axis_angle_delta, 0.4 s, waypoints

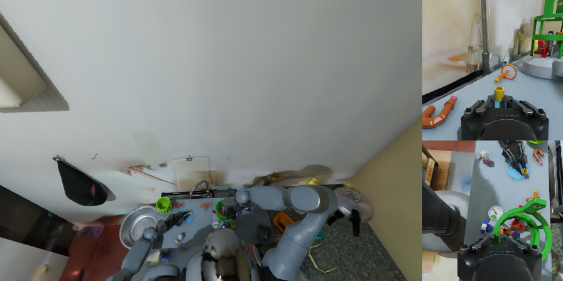R 325 -77 221, -1 26 -97, 100 6 0, 11. L 431 190 44, 52 -82 -25, -85 -53 0, 20. Camera -41 38 1313, 70 -3 -72, -5 -100 -1

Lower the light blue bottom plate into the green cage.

right position: -0.1 0.0 0.0; rotation: -0.87 0.42 0.26 0.1; gripper: 2.6
left position: -0.1 0.1 -0.1; rotation: 0.42 0.15 0.89 0.1; gripper: 0.7
